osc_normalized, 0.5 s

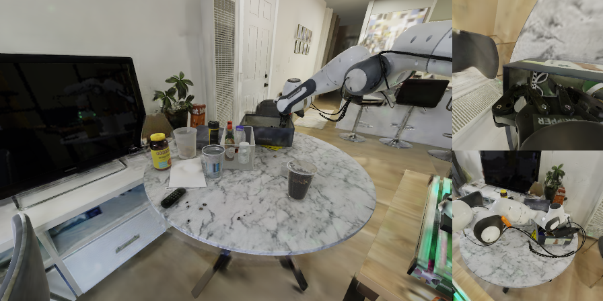R 779 -380 45, 27 -29 -92, -55 73 -39, 51. Camera 158 645 442, 68 -58 -45, -65 -76 0

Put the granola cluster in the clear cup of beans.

[-0.016, 0.031, 0.395, 0.034, -0.011, -0.068, -0.14]
